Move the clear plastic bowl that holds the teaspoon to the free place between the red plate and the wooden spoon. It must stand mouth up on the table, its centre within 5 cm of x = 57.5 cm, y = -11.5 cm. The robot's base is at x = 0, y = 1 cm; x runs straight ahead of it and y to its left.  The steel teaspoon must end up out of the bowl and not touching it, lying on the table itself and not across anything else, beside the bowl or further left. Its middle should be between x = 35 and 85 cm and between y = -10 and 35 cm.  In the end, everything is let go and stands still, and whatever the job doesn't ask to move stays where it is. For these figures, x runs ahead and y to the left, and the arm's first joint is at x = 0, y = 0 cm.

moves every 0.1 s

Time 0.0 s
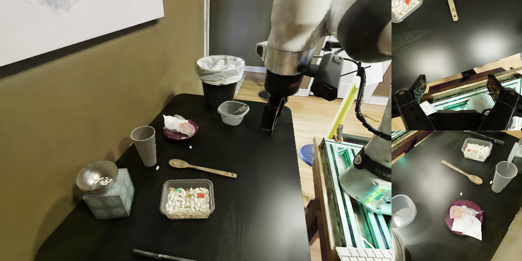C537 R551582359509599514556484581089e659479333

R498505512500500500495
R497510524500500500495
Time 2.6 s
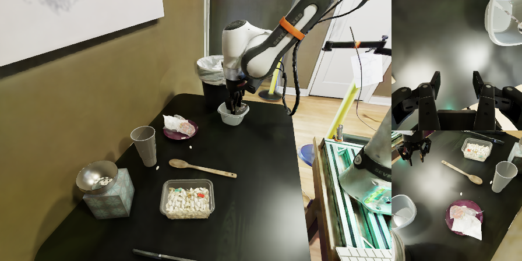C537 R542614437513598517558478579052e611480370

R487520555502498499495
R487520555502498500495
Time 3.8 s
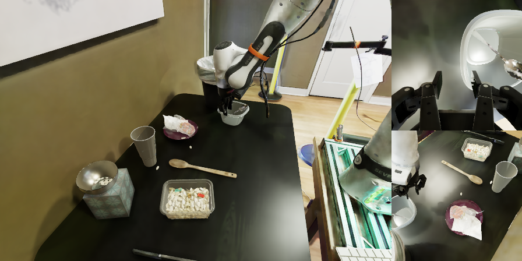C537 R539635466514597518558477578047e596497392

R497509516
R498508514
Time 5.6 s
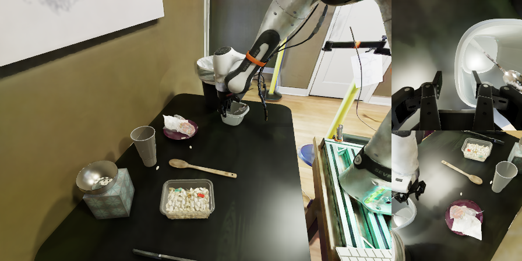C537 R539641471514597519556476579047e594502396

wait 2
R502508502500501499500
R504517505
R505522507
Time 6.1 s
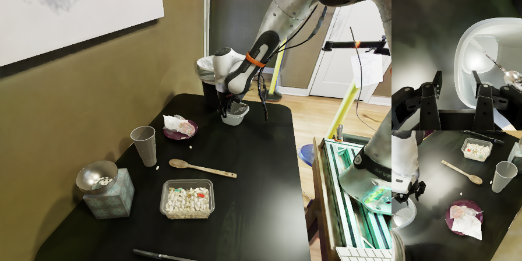C537 R539642471514597519556476579047e594502396

R504523508
R502518507
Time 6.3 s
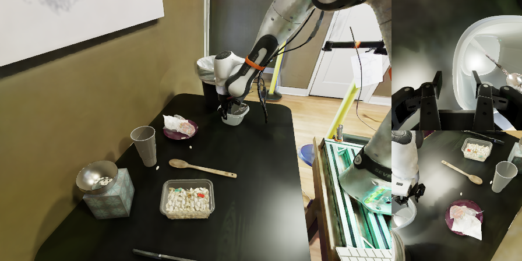C537 R540646472514597519556476579047e593504398

R501512505
R500506504501501500460
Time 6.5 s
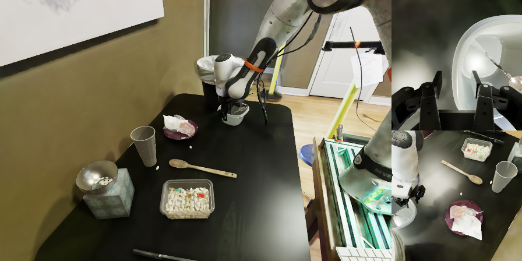C537 R540648473515597519556476579046e592506398

R499502503501501500460
R500500502501501500460
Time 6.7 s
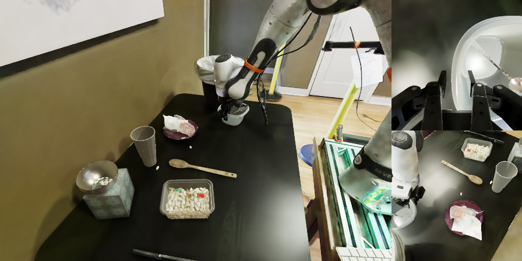C537 R540648473515597519556476580030e592506399

R500500501500502500465
R500500500500502500474
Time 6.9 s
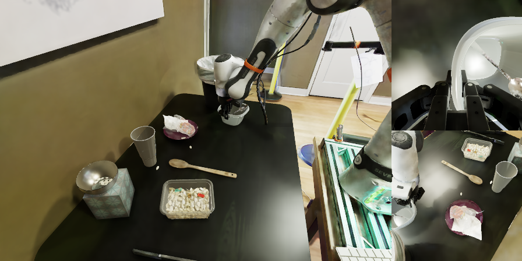C537 R540648474514597519556476580011e592506399

R500500500500502500484
R500501500500502500493
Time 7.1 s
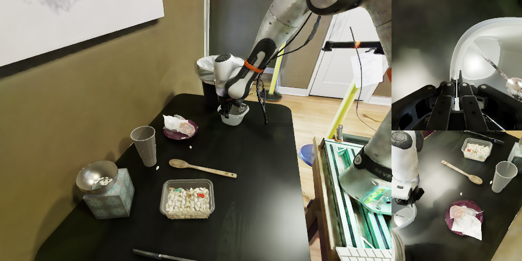C537 R540648474514597520556476579004e592506399

hold
R501496498
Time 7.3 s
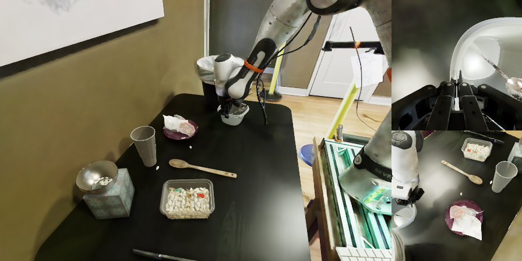C537 R540648474514597520556476579004e592506399

R501490498
R500479497
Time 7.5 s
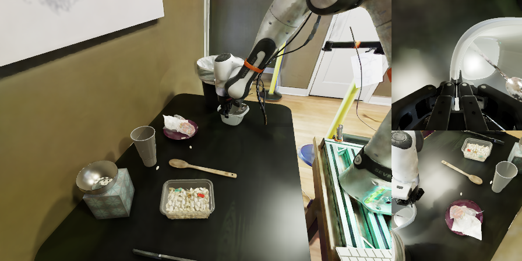C537 R540647474514597520556475579004e592506399

R500469495
R498463490
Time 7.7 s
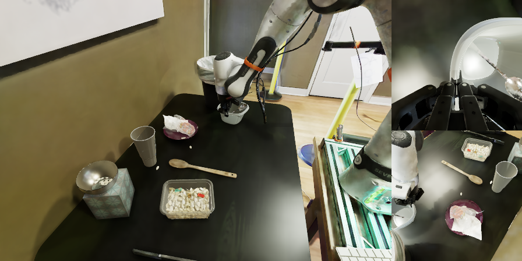C537 R540645475514597521557475578004e592505398

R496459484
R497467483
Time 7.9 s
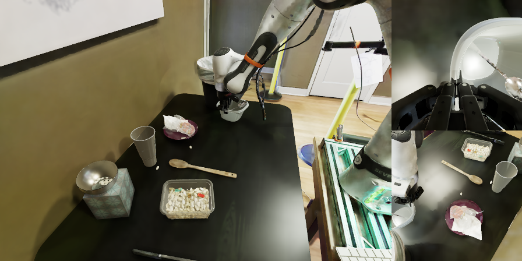C537 R538640475514597521557474578002e593503397

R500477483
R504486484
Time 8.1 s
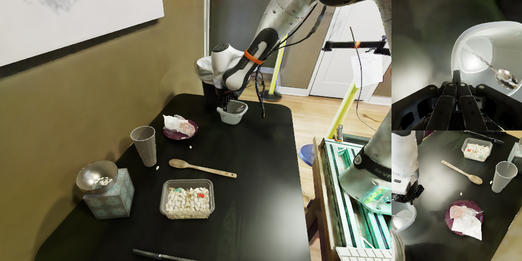C537 R537637475514597522557474578000e594502395

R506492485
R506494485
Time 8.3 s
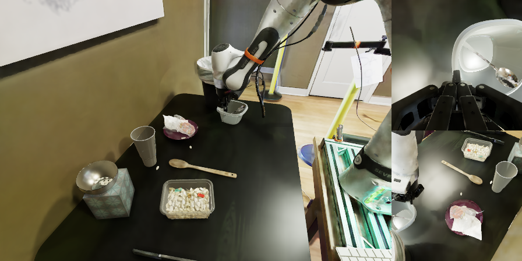C537 R538637474515597521557475578000e594501395

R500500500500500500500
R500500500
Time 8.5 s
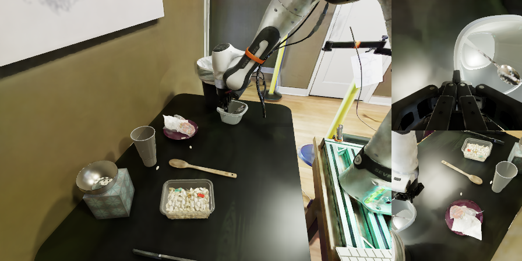C537 R538637473515597520557475578000e594501395

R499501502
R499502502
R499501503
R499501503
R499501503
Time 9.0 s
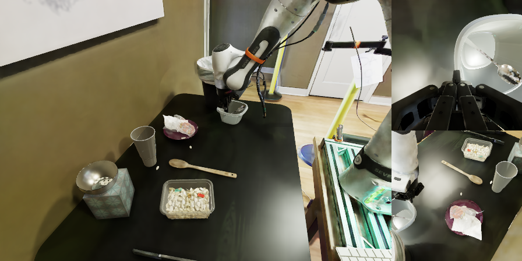C537 R538637472515597520557475578000e594501395

R499501506500497500540
R499502508500494500540
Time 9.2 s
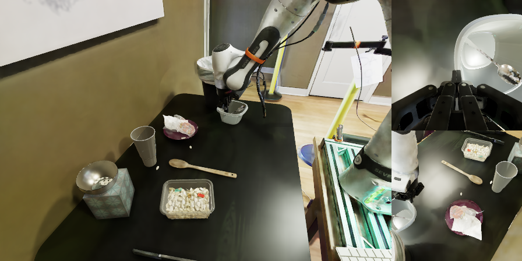C537 R538637472515597520557475578007e594501395

R500504509500494500540
R500506509500495501536
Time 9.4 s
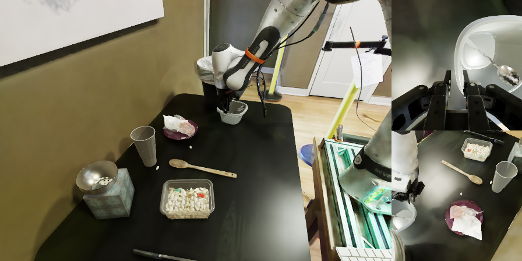C537 R538637472515597520555475580025e595501395

R500512510500496501527
R501517511500497501518
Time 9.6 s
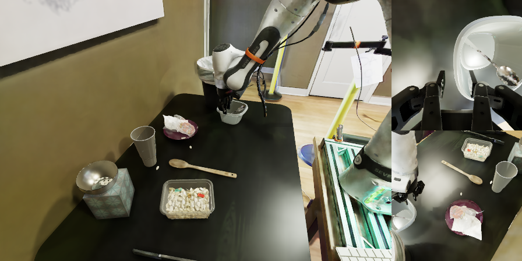C537 R539638473515597520555475580043e595501395

R501523511500497501510
R500525512
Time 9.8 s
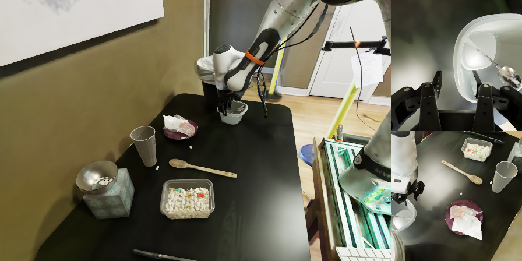C537 R540640473515597519554476580048e594502396

R499525513
R498519513
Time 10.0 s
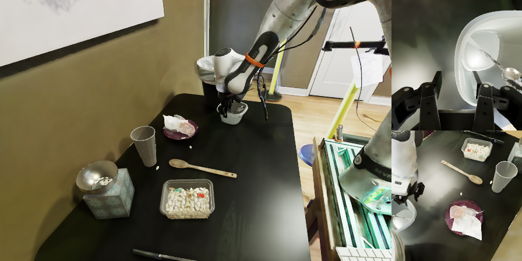C537 R540643473515597519554476580048e594503397

R497516514
R496514515
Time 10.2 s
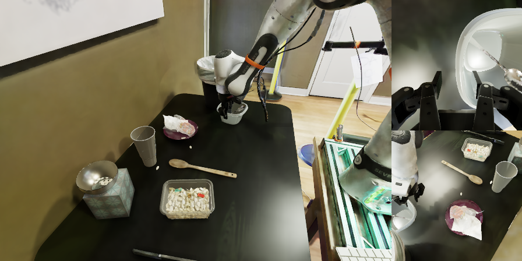C537 R540644472515597519554476581048e593504397

R496514516
R496514516
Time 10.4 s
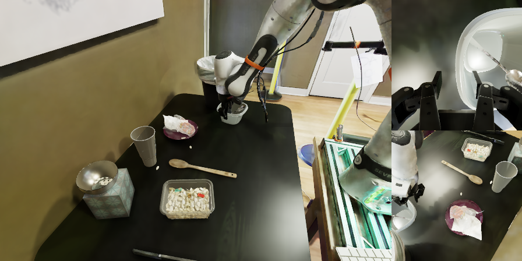C537 R541645473514597519554477581048e593504398

R497514516
R496514516
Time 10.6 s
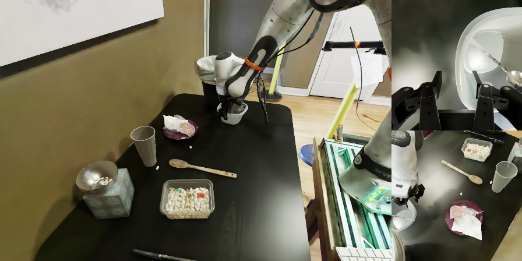C537 R541646473514597519554477581048e593505398

R496512515502498501460
R496510515502498501460
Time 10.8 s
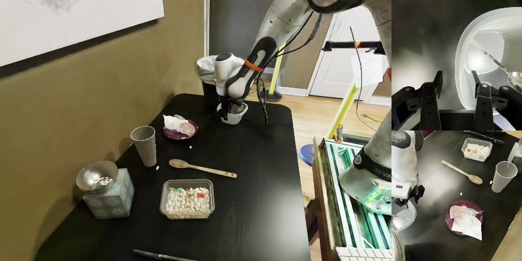C537 R541647473514597519555477581041e592506398

R496508514502498501460
R496507514502498501464
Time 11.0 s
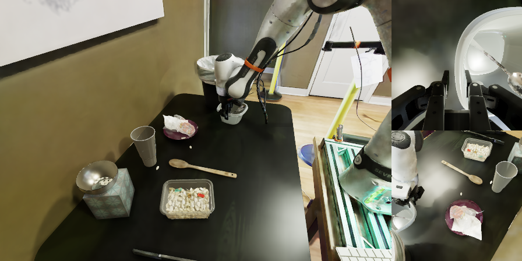C537 R541648473514597519555477580021e592506399

R496506513502498501474
R496506513502498501483
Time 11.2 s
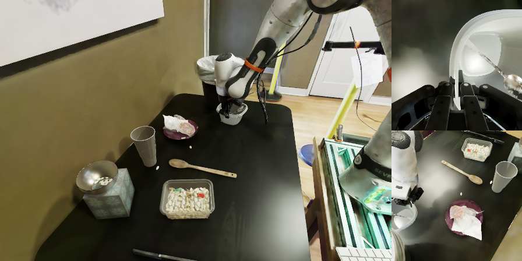C537 R540647475514597520554476581006e592506399

R496507511501498500493
R498508506
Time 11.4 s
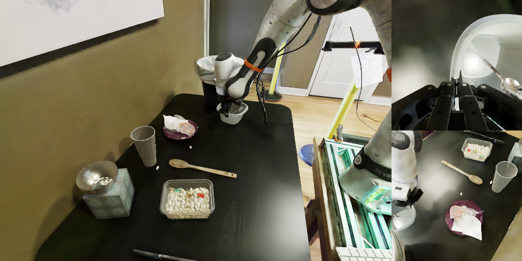C537 R540647476514597521554475581004e592507399

R498508503
R499507501
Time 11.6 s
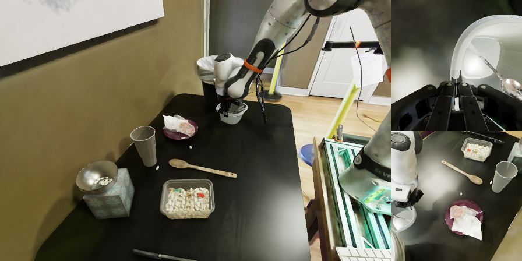C537 R540648477513597521553475581004e592507400

R500506499
R501506498
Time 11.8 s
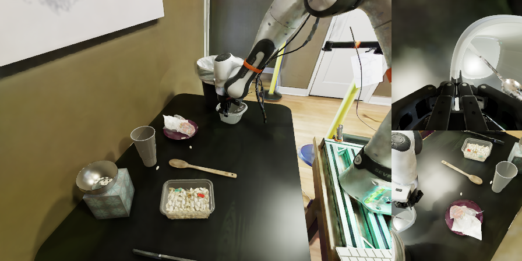C537 R539648478513597521553475581004e592508400

R501506497
R501506497
R501506497
R501506497
R501506497
R501506497
R501506497
R501500496
R500494495
R498486490
R495478485
R494477482
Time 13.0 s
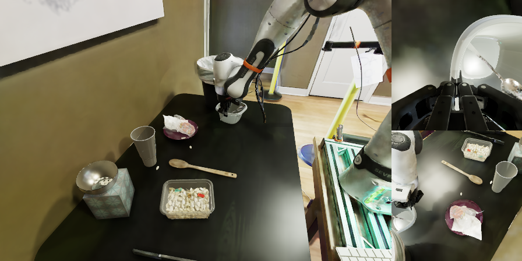C537 R538647477513597521553475581004e592507400

R494477479
R497478479
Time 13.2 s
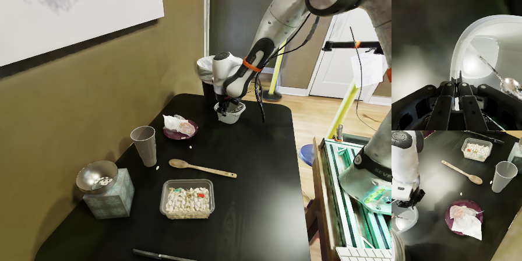C537 R536646476512597522552475582004e592507399

R500479478
R502479478
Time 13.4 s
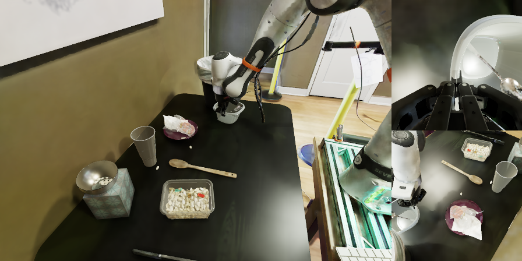C537 R535645475512597522552475582004e591507399

R503480478
R505481479499502499496
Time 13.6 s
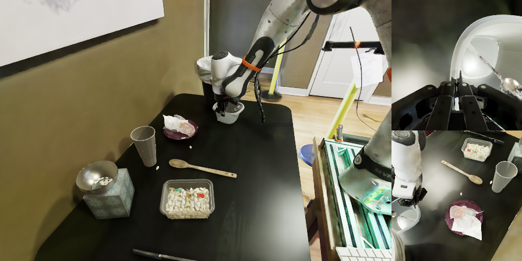C537 R535645475512597522551475582004e591506398

R506482481499503499496
R507482483499503499496
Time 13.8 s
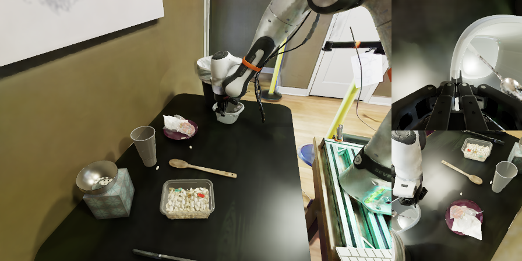C537 R535645474512597522551476582004e591506398

R507483485499503499496
R506483485499503499496
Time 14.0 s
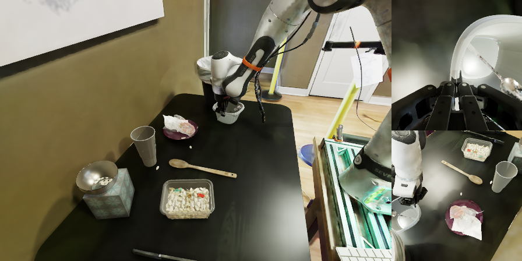C537 R535644474512597521551476582004e592505398

R506484485499503499496
R506484486499503499496
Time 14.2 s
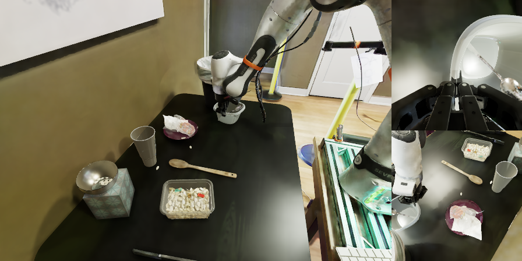C537 R536643472513597521552476582004e592504397

R503486490
R502490494
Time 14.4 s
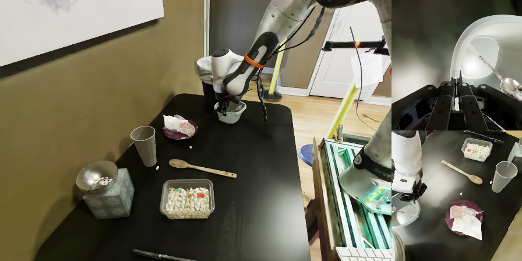C537 R536641470513597521553476581004e593502395

R500495498
hold
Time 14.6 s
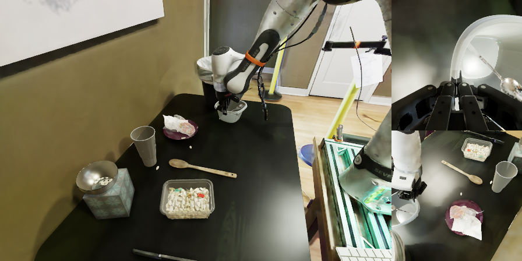C537 R536639469513597520553476581004e594501394

R499503502
R499504503
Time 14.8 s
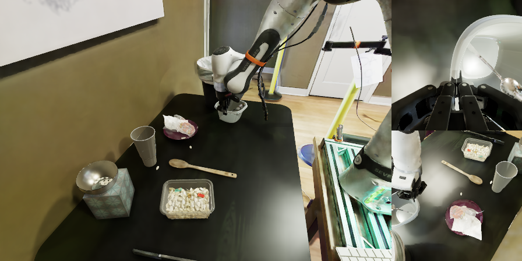C537 R537640469513597520553476581004e594501394

R498504503
R498504503
R498504503
R498504503
R498503504
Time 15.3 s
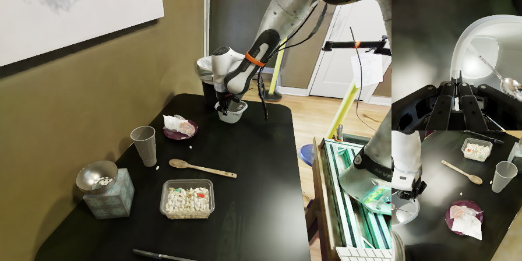C537 R537640469514597520553476581004e594501394

R498502504
R497501505
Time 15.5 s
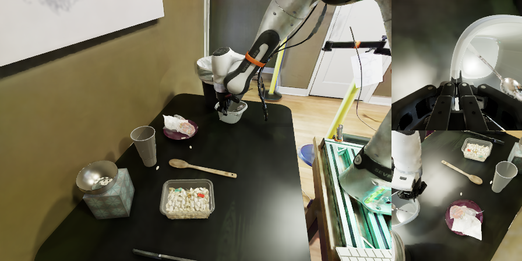C537 R537640469514597520553476581004e593501395

R497500504
R498500504
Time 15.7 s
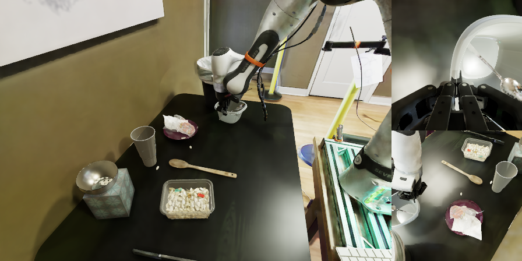C537 R536640470513597520553476581004e593502395

R499500502
hold
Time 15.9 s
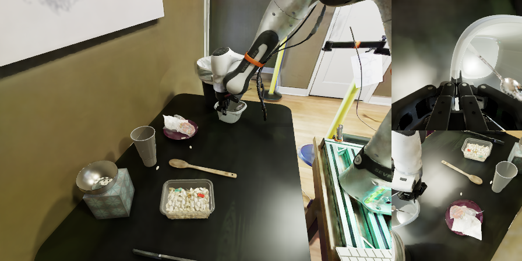C537 R536640470513597520553476581004e593502395

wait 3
R495500491
R489499482
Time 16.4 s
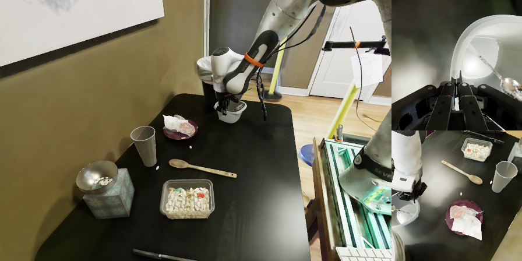C537 R536640470513597520553476581004e593502395

R482499469
R477499458
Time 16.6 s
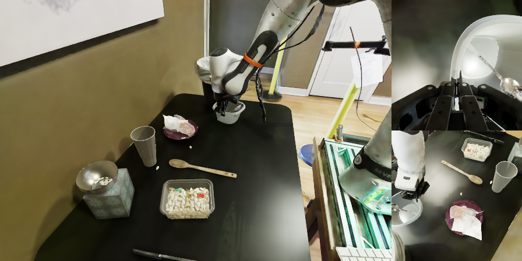C537 R533641467513597520553476581004e592502394

R481498459
R483497457
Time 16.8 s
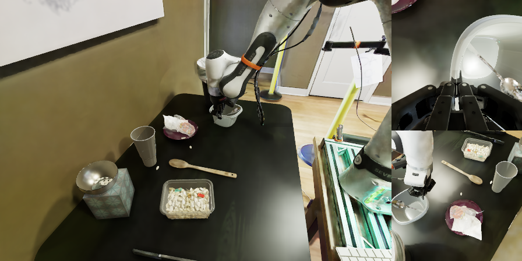C537 R528641461512597520553477582004e590502392

R485495456
R487493457
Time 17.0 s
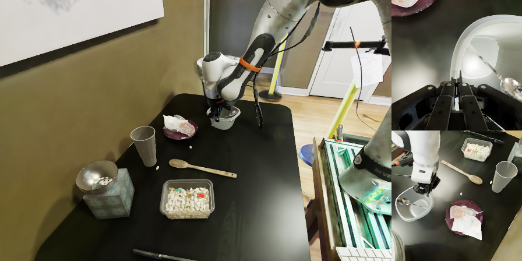C537 R524642456511597520553477582004e588502390

R486492454
R487490452
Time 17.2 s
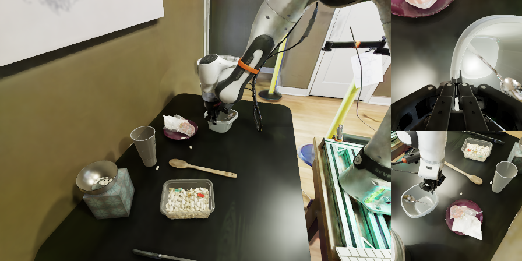C537 R520642450511597520553477582004e587502388

R488489454
R488489453
